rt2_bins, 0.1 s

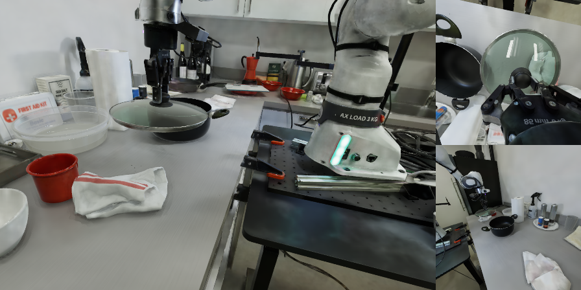R 454 59 202, 2 4 -100, -13 99 4, 46. Camera 181 562 352, 19 -87 -45, -96 -25 7

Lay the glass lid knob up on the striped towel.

0 124 148 125 130 125 128 239
